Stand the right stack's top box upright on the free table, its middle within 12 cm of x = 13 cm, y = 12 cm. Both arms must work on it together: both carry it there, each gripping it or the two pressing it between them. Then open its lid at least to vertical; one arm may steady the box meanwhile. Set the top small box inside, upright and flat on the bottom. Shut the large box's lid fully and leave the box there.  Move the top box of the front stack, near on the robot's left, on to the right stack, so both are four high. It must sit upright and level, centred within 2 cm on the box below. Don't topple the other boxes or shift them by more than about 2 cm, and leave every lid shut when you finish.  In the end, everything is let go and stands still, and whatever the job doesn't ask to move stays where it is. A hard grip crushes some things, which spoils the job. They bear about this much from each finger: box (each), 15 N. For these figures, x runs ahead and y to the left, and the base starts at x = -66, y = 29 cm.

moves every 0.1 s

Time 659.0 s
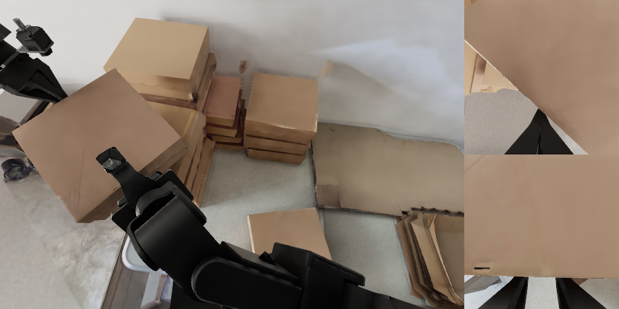C559 R460590283445564553569499572029e549605247 L424573317545589497497498400000e375514257

R497476504504499506500 L508500490498505500500
R499483504504500504500 L509505490498505500500
R499484505503500503500 L511504491498505500500
R499484505503500504500 L511504492498505499500
R499484505503500504500 L511503492498505499500
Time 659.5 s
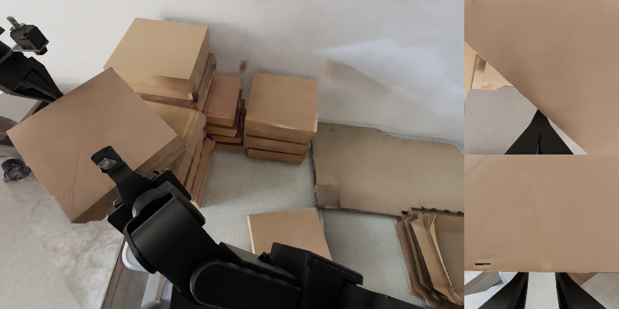C559 R459589282444564553569500573029e548605247 L423573316544590497498498400000e375512256

R499484505503500504500 L511503492498505499500
R499483505504500504500 L511503492498505499500
R503483506504499504500 L516503491498504499500
R507483507503498504500 L522503489498503499500
R518484508503497503500 L531503485498503499500
R527485511504498503500 L538502482498504499500
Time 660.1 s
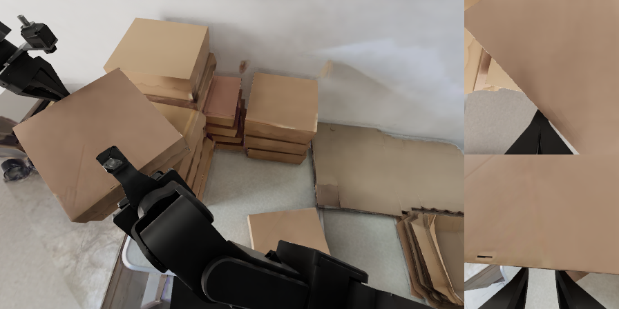C559 R462588281442564551566501575029e552605248 L427573317544590501504499400000e375511255

R536484512505498504500 L544502480498505499500
R540484511504497504500 L548502479497504499500
R532483511505498503500 L542502480497505498500
R532482511505498503500 L543502481498506499500
R534482508504496504500 L546503482498504499500
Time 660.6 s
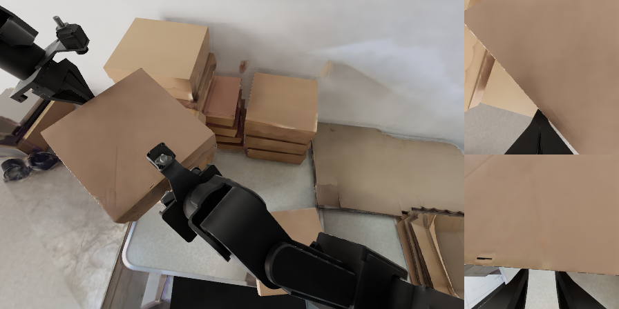C559 R477588282438564546561502579029e569604250 L439572316544590504512499401000e376511257

R532481510505498504500 L544502480498507498500
R534483511505498503500 L545502478497507498500
R533482508504496504500 L546503480497503499500
R531482509506498503500 L543503478498506499500
R533483509505498502500 L544503475497507498500
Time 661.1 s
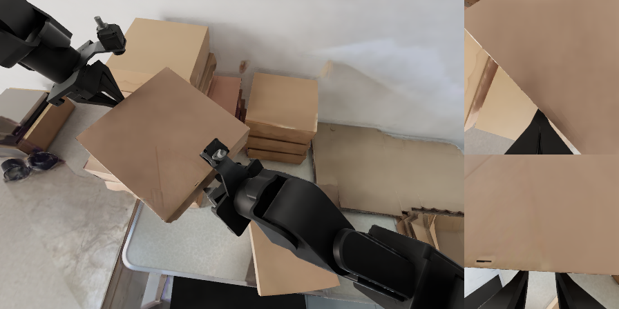C559 R492588284436563543557502582029e590598251 L453572315544590507517499401000e378512262

R532483506504496503500e546478506 L545503478497504499500
R531482509506498503500 L542504477497506499500
R534484510506498502500 L544505474497507498500e512511521
R532483508504496503500 L543505477497503499500e513512521
R530483509505497502500 L542504476497505498500
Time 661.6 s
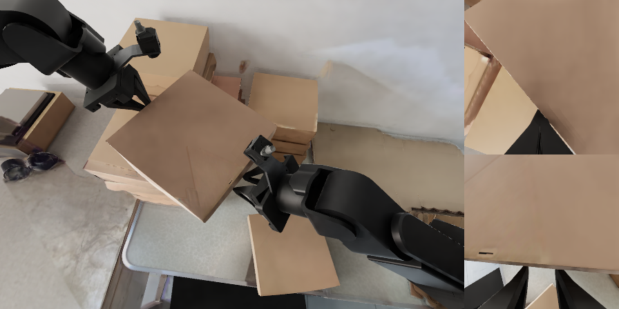C559 R507588285432563538551503586029e609588250 L465573314542590509524499403000e381514268

R531483514506497501500 L545500479498507497500
R530483513505495503500 L544502484497504498500
R529485516506498501500e533471494 L542503482497505498500
R530489521505499500500e529471494 L543504482497506498500
R526490522503497503500 L540504488498503498500
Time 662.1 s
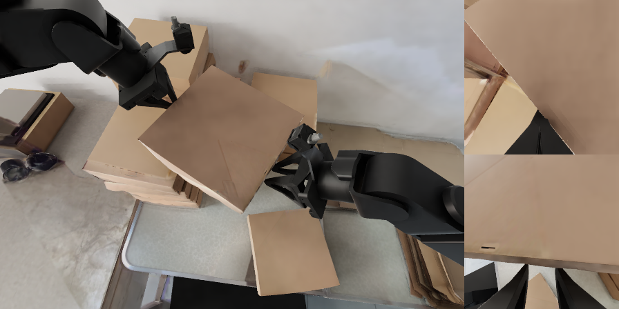C559 R519587289428561533544503590029e626574247 L477573316542590513531499405000e387515277

R526492522503498501500 L541504485498506497500
R526492528504499500500 L540505488498506498500
R523490531504497502500 L537505496498503498500
R521489528505498501500 L536505495498505498500e523514522
R520489532505499501500 L535506498498504498500e523515521
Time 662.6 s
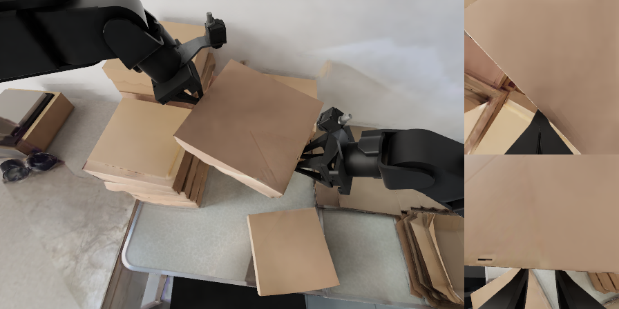C559 R532590298428563529540502592029e635561247 L487574321542590514534499406000e396518286

R517488531504496503500 L534507503498502498500
R515486531504498502500 L532506501498503498500
R517487533504499502500 L533506502498503498500
R515487531504496503500 L533507505498502499500
R515487530504498503500 L533506502499503498500
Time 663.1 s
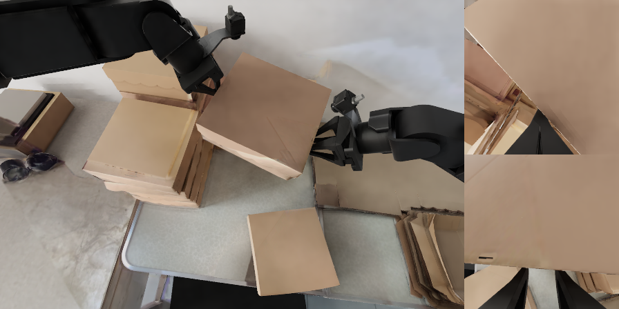C559 R541592310427563525534502594029e637556250 L495576329541590516540498408000e403521293

R515487531504498503500 L533506502499502498500
R515486531503496503500 L533507505498501498500
R513486530503498503500 L531507504
R512488531503498503500e495499513 L531506505499502499500
R511490528503495503500 L531507507499500499500
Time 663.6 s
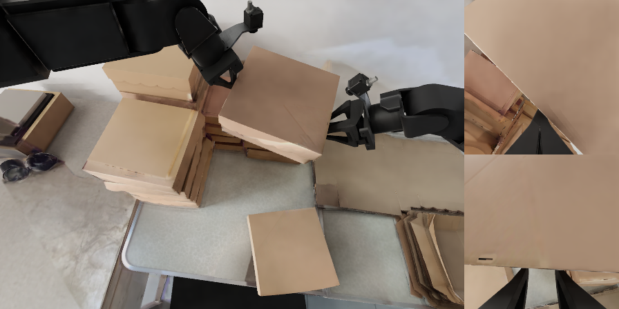C559 R550593321425563521528502596029e636554254 L503578337541590518545498411000e412522298

R509488530503498504500 L529506506e525512513
R510488533503499504500 L528507508499501499500e525513512
R509491533503496503500 L529509512498500498500
R506491532503498503500 L527507510
R504493533502499503500 L526508512499501498500
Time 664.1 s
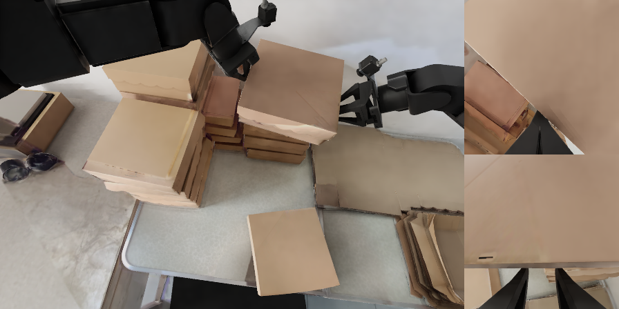C559 R559594334424562519525501597029e633554262 L509580346540590520549498413000e421525303

R502498533502497503500 L524511516
R500497532503499502500 L523510513499501499500
R499497532502500503500 L520511515
R498498529502498503500 L519513515500503499500
R496496534502500503500 L518514517
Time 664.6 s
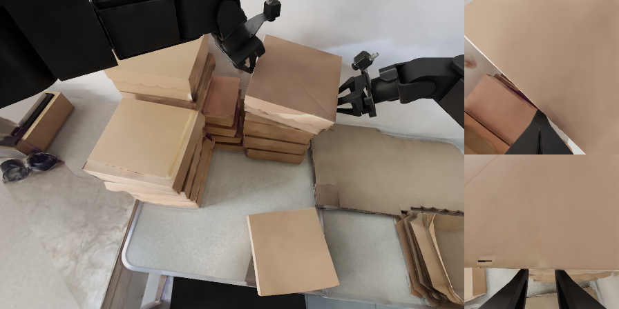C559 R562600346423562517522502597029e626555272 L513584358541589521550498413000e429527306

R494492522502500503500 L514511507
R494491518502499503500 L513510503e514510503
R494492517503499502500 L513510502499503500500
R493491521503500502500 L515511503
R493489517503500503500 L514505504
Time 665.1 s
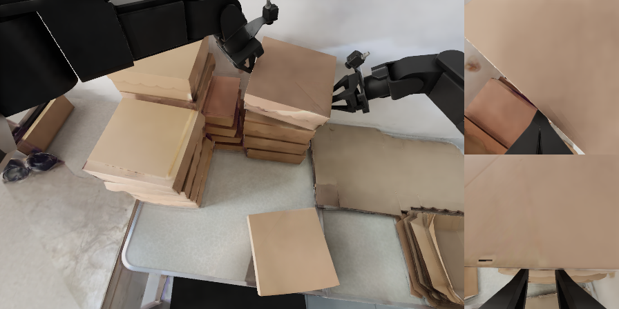C559 R562604352423562516522502597029e621556278 L513589363539590521550498414000e433529307

R494487517503500503500 L514504502
R494487515504499503500 L514504501
R494487515503500503500e495488512 L514504500
R493487514503500503500e496487512 L514504500
R495488512503499501500 L515504499499503499500
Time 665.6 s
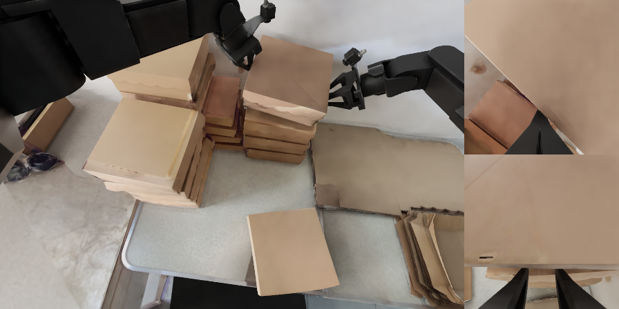C559 R562604355422561516522502597029e618554282 L513590367539590521551497414000e436529308

R497488510503499501500 L517503495499503499500
R493487508503499502500 L515502493500503499500
R492487506503499502500 L513502492500503499500
R492487505502499502500 L513502491499503499500
R492487505502499502500 L513502491499503499500
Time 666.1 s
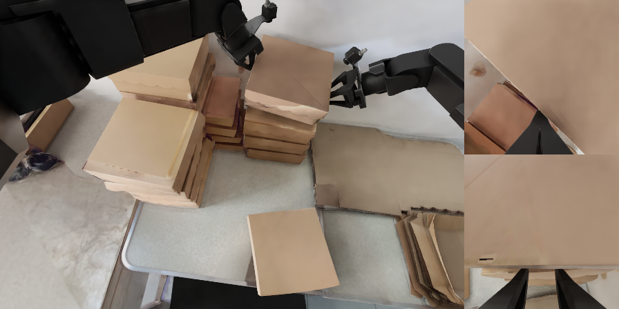C559 R563605356423562517523502597029e618553283 L514590368540589521551497414000e437529308

R493487505503499502500 L513502492500503499500
R493487505503499502500 L513501492500503499500
R493489503502498502500 L513501491499504499500
R494490503 L513501491499504499500
R494490504 L513501491499503499500
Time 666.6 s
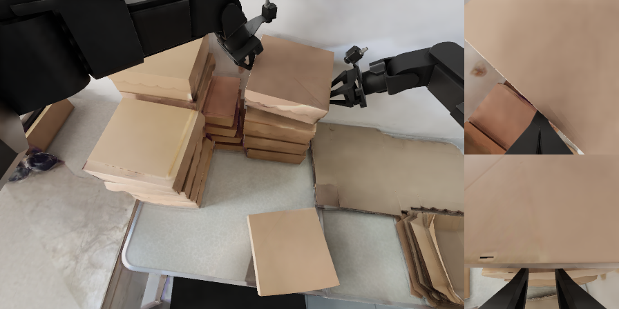C559 R563604357423561517522502597029e618552283 L513590368539589521551498414000e437529308

R493491504 L513501492
R493492503 L513501492499503499500
R493492503 L513501491499503499500
R495495504501497499500 L514508490499501497500
R496498506501496496500 L514514489499500494500
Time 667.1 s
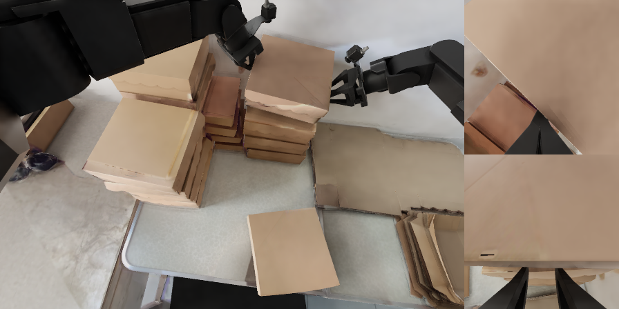C559 R564604357424563516521501598029e617552284 L514592368541589522553497415000e437530308

R497499508501495495500 L514519486498500493500
R494500506500495497500 L512518486498499493500
R491501506500497499500 L512512489498500495500
R490502505e494491510 L511508490499503497500
R490503503e495492508 L513504493500503498500
